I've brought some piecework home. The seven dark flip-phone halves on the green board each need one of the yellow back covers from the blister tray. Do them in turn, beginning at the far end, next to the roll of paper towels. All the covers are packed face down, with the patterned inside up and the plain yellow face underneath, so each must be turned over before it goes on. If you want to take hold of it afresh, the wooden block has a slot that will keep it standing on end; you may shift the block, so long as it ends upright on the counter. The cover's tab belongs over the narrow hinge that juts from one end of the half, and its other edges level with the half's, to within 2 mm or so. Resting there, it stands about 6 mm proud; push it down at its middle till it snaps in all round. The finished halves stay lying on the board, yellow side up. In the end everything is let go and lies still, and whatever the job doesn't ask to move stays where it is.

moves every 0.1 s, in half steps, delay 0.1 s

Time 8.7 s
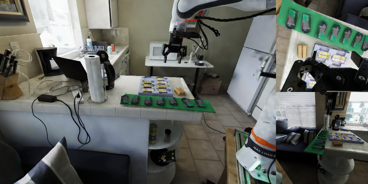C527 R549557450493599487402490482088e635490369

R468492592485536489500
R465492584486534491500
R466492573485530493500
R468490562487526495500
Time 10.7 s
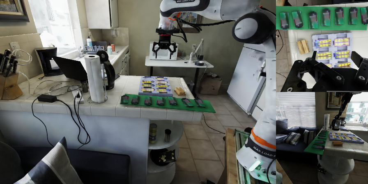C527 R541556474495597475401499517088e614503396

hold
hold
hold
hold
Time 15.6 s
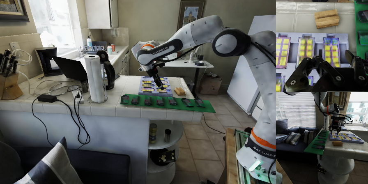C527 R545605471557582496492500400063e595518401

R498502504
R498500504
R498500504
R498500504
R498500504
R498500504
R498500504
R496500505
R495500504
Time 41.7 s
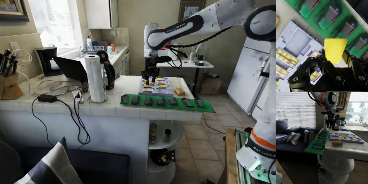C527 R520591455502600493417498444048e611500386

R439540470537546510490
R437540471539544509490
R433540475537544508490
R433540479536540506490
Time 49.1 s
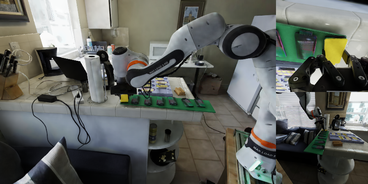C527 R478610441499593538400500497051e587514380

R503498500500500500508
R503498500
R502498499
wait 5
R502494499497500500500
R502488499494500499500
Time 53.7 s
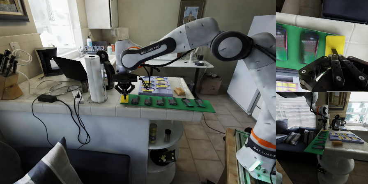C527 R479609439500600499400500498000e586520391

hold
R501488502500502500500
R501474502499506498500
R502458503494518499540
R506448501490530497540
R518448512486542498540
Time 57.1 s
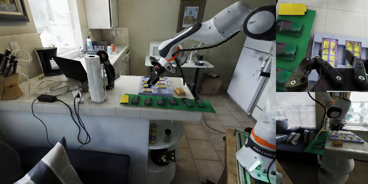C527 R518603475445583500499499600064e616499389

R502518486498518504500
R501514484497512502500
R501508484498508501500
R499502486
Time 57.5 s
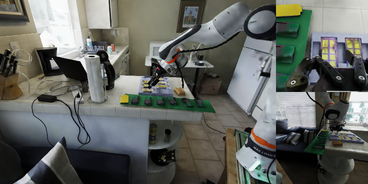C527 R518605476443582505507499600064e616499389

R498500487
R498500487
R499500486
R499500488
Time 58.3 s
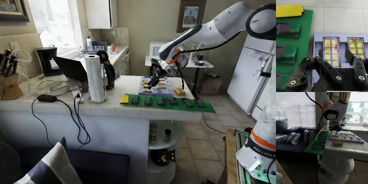C527 R518605474443582505509500600064e616498388

hold
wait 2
R500510500
R499518498
R499522498
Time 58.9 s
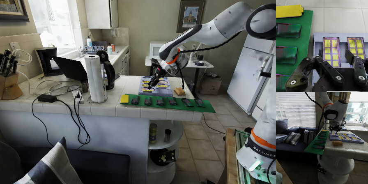C527 R518605474443582505509500600064e616498388

R496524501
R494526502498498501500
R494526505
R495526506
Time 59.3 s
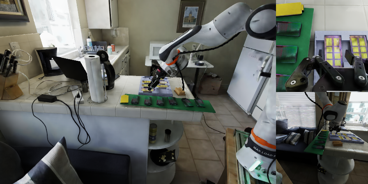C527 R519608473443582505510501599064e616499388

R493524507
R493518507
R493514510
R493510510504496502500
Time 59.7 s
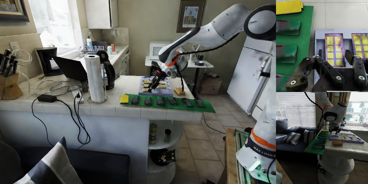C527 R519610472443582504511502599064e615499389

R493508510504496502500
R494508509503496500500
R494508509503494500500
R494508509
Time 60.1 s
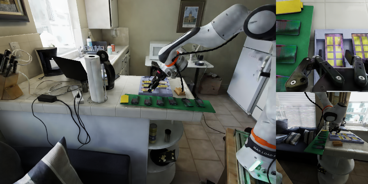C527 R519610472443582505510501599064e615499389

R494506509
R494502509
R496500508
R496498505
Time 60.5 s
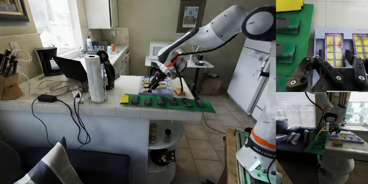C527 R518611473443582504508500600064e614500390

hold
hold
hold
hold
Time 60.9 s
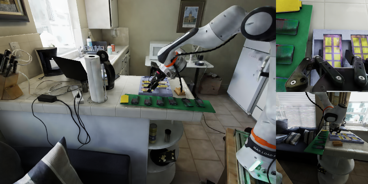C527 R518611474443582505508500600064e614500390

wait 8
R502498499500500500460
R502498499500500500460
R502498499500500500460
R502498499500500500460
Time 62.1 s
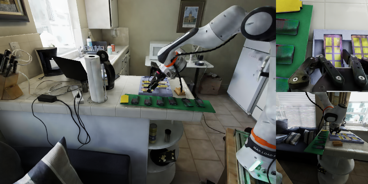C527 R518611474443582504508500600049e614500390

R502498499500500500460
R502498499500500500460
R502498499500500500460
hold
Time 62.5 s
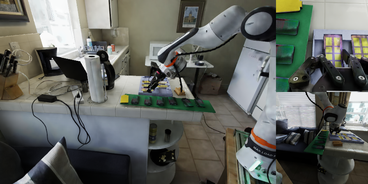C527 R518611474443582504508500600048e614500390

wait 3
R502480499
R502462499
R502444499499500496490
R506434501499500491490
R520428503496498478490
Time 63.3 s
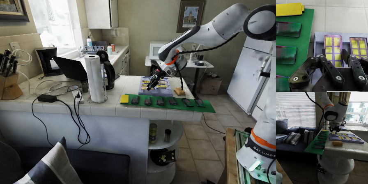C527 R518606473443582504507500600048e616499389

R532424504494496465490
R549432507495494455490
R560438508495494449490
R567454511496494446490
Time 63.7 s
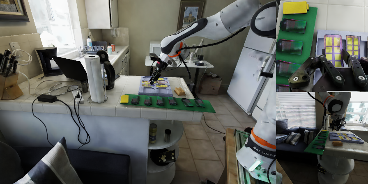C527 R522597473454589499503502600048e619497386

R571464513498494445490
R569472514498494445490
R566478517499494444490
R561482520501494443490
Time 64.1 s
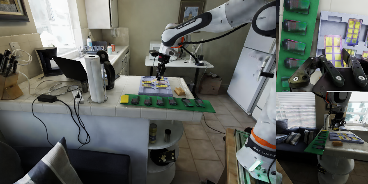C527 R536588472483598493497506600048e620496385

R557488525501494443490
R553490526504492443490
R551492527504492443490
R549492527505492442490
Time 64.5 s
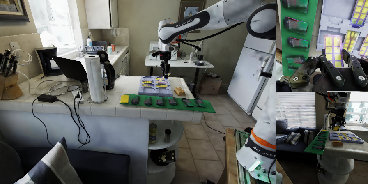C527 R548585472510599491494510599048e617498387

R549490527505490442490
R546490526505490442490
R546492526506490444490
R545494525508490443490
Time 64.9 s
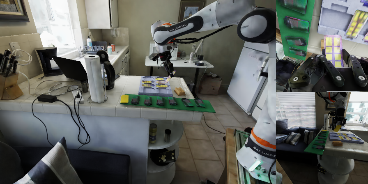C527 R559583472538592492491513599048e611502390

R546496523508488443490
R544502520508488443490
R544506520508486443490
R538514519508486445490
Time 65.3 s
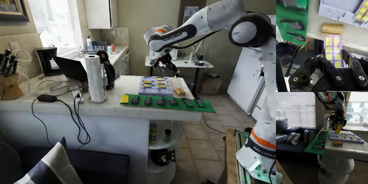C527 R568583472562578495490515598048e605506392

R533518518508486450490
R518514519506488464490
R510520517506490474490
R506520515506492484490
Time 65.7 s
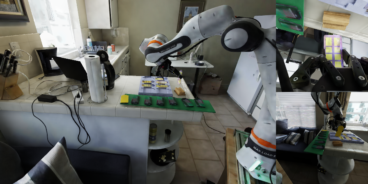C527 R575586473578562499489516598048e599510393

R506520515505492487490
R504514512505494489490
R503514510506494491490
R501516512505494494490
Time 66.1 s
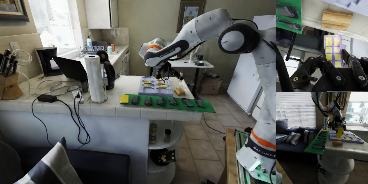C527 R576588473581558499489517598048e597511393

R501518512506494495490
R501520512508492497490
R501522514508492497490
R498518514508492497490
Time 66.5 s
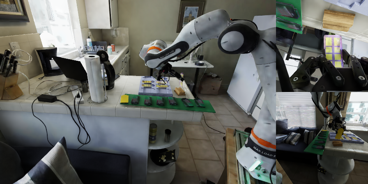C527 R578590473582557498489518598048e597511393

R495514513509494499490
R493510515509494499490
R492508516509494499490
R491508514509494499490
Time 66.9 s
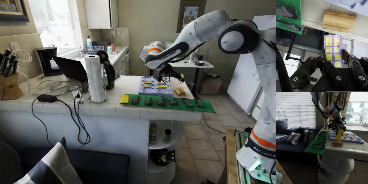C527 R579591472582557498489519598048e597511393

R491508514509494499490
R491506511509494499490
R493504507506496498490
R496504505
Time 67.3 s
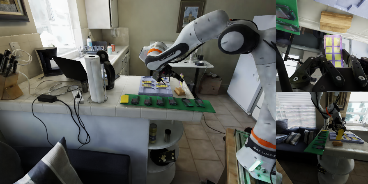C527 R578592474583556502487515598048e597512393

hold
hold
hold
hold
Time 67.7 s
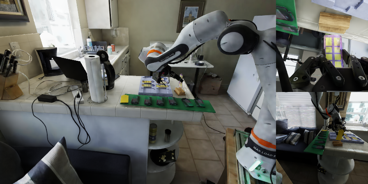C527 R577592474583556503487514598048e596512392

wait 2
R500508500
R500516497
R502524496
R502530496
R502532496
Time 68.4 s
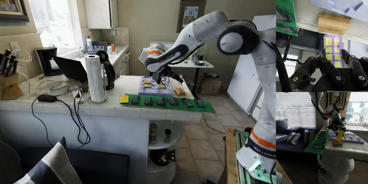C527 R578594475583556504486514598048e596512393

R502532496
R501532494
R501532494
R501524494
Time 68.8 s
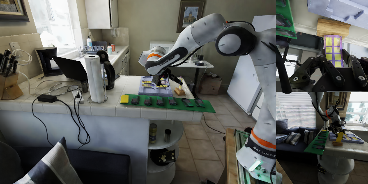C527 R578598475583555504486514598048e595513393

R501526494
R503528493
R503528493
R503532490504504502490
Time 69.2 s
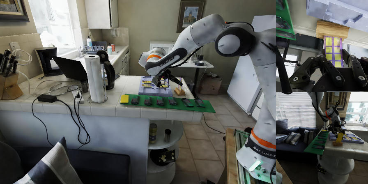C527 R577599475583555505486513598048e595514393

R503534488510504503490
R504534485518502504490
R504530482523500505490
R504516482518500504490
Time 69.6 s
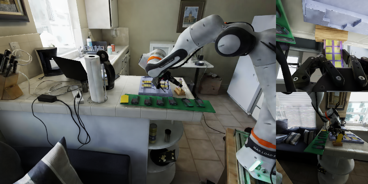C527 R578601475583555506487507599048e595513393

R504514485511498505490
R503514488504500505490
R505512489
R503512490
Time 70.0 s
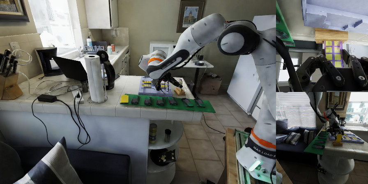C527 R578602474583554510487501599048e595512391

R503512490
R503512490
R503512490
R503512490
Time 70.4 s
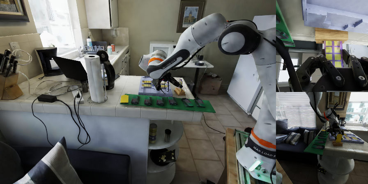C527 R578602474583555511487500599048e596512391

R503512490
R501506494
R500500500500500500490
R500500500500500500515
R500500500500500500515
R500500500500500500515
R502498499500500500508
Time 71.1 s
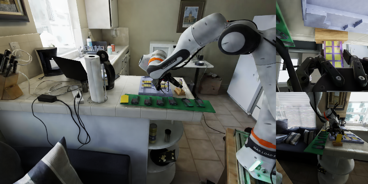C527 R578602474583555511487500599059e596511391

hold
hold
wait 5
R499496498499500508522
R494492499496500518522
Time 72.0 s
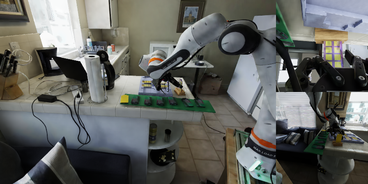C527 R578602474583555511487500599065e596511391

R492488496495500533519
R491484494491500546509
R496482491490500554500
R500478490486500557500
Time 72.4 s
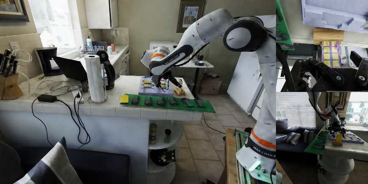C527 R576601475577563511487498599085e599508390

R503480488486500559500
R503482488488498558500
R505486487488498558500
R504488485489496557500
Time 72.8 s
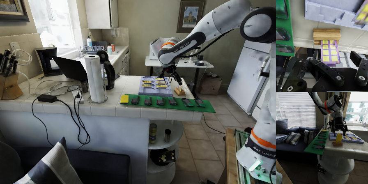C527 R575598475553584508488499599085e613499386

R507490485489496557500
R507490485489496557500
R508490487489496557500
R509492489491496556500
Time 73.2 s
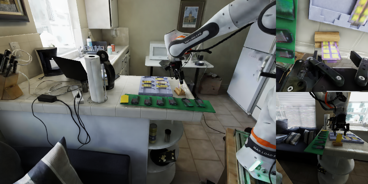C527 R575597475531595504488499599085e623494382

R510494490491496556500
R510494490491496556500
R509496491494496556500
R508498494494496556500
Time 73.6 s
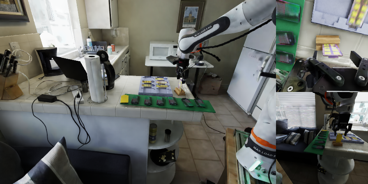C527 R577596474500600499488501599085e633491377

R506500495494498556500
R506502495495498555500
R506504498495498555500
R504506499497498554500
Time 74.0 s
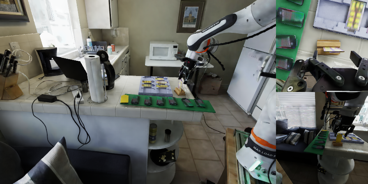C527 R578597474471596495488502599085e639490375

R501506502497498554500
R500508503497498554500
R495508504497498554500
R495512504496496552500
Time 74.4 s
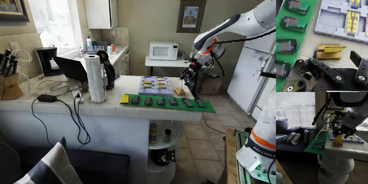C527 R578598473449586493489502599085e641490375

R492514506496496552500
R489516508496496552500
R489512513498496538500
R489514513497498534482
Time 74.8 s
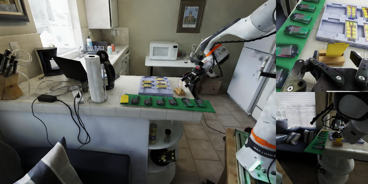C527 R578600472426566490488502599085e640491379

R485510513498498536482
R485506513497498534486
R487508517499498533500
R488508518499498533500
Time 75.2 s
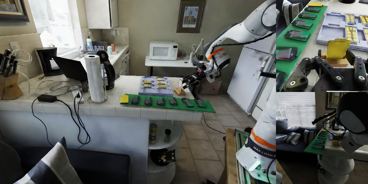C527 R576602471416553489488502599067e636493385

R490504520500498524500
R494502522501498514500
R495498523503496508500
R495492523504496505500
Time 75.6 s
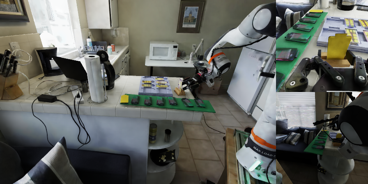C527 R576604470411544488488502599067e634495389

R495492521504498505500
R497494520
R497498517
R498502511
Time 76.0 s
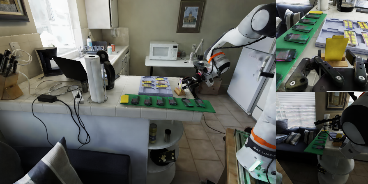C527 R575603472410543488487501599067e633495390

R497502507
R497502502
hold
hold
